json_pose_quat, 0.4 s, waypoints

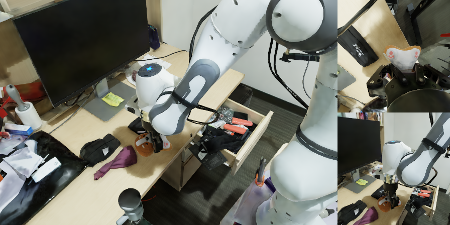R 472 78 78, 0 0 -100, -89 45 0, 60. Camera 44 445 830, 48 -50 -72, -72 -69 0
{"arm": {"position": [0.472, 0.078, 0.078], "rotation": [0.001, 0.524, -0.852, 0.001], "gripper": 0.060}}

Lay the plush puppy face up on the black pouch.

{"arm": {"position": [0.567, 0.008, 0.079], "rotation": [0.000, 0.689, -0.725, 0.001], "gripper": 0.019}}
